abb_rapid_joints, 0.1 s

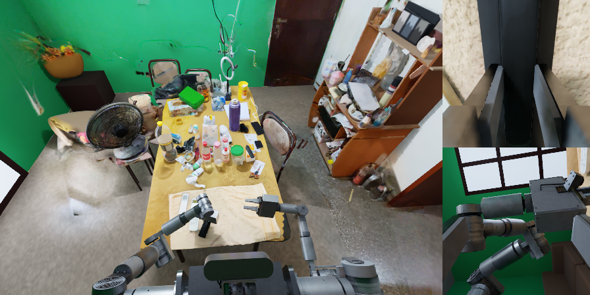R joints 113 -81 -91 -75 99 82 17, 442 -105 206, 16 99 4, -13 6 -99, 61. L joints -121 -96 151 -95 -26 113 -48, 425 126 34, 0 0 -100, -38 -93 0, 16. Camera -63 36 1266, 66 -2 -75, -5 -100 -2
T_ROB_R: MoveAbsJ [113.5,-81.3,-90.7,-75.4,99.5,82.4,16.5], vmax, fine, tool0;
T_ROB_R: g_MoveTo 60.9;
T_ROB_L: MoveAbsJ [-120.8,-95.8,151.1,-94.7,-26.3,113.3,-47.6], vmax, fine, tool0;
T_ROB_L: g_MoveTo 16.2;

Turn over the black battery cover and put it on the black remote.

T_ROB_R: g_MoveTo 61.7;
T_ROB_L: g_MoveTo 9.7;
